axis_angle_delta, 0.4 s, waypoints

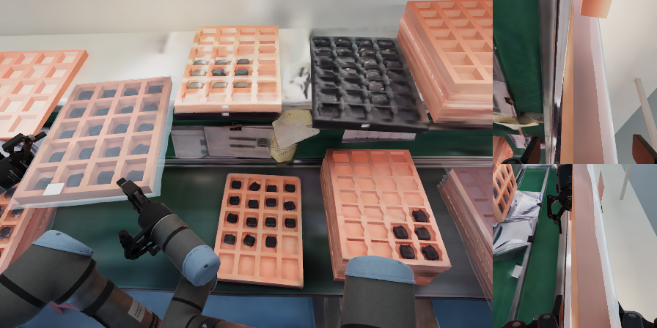R 433 363 520, 66 75 0, 0 0 100, 45. L 593 628 516, 72 -69 8, 2 14 99, 84. Camera -4 1 1138, 64 7 -76, 5 -100 -5

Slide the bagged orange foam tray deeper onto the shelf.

right position: 0.0 -0.1 0.2; rotation: 0.58 -0.81 0.04 0.7; gripper: 0.5
left position: 0.0 0.0 0.0; rotation: -0.73 0.52 0.45 0.1; gripper: 8.8
